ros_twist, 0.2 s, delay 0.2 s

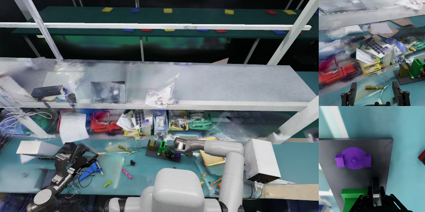R 389 -16 34, 6 26 -96, -98 20 0, 13. L 261 436 386, 89 -37 -28, -38 -93 3, 70. Camera -52 57 1192, 63 0 -77, 2 -100 1

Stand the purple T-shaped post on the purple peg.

right_twist: {linear: {x: -0.007, y: -0.012, z: 0.043}, angular: {x: 0.00, y: 0.00, z: 0.00}}
right_gripper: {position: 0.027}
left_twist: {linear: {x: 0.000, y: 0.000, z: 0.000}, angular: {x: 0.00, y: 0.00, z: 0.00}}
left_gripper: {position: 0.070}
